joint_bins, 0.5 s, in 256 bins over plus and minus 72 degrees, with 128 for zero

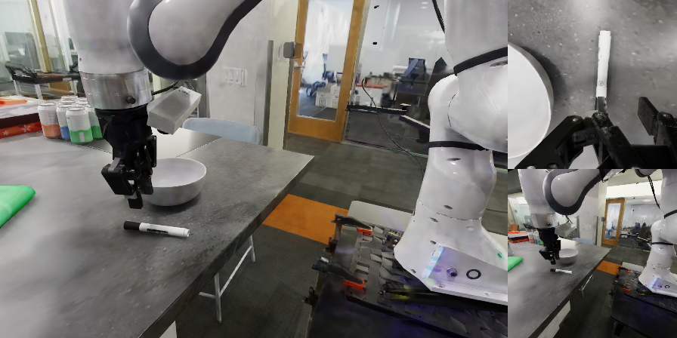R joints 17 16 15 -114 -13 127 20, 512 288 96, 2 -11 -99, -32 94 -11, 39. Camera 151 626 355, 37 -84 -40, -91 -42 5

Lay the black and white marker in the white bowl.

128 132 126 123 124 137 132 113
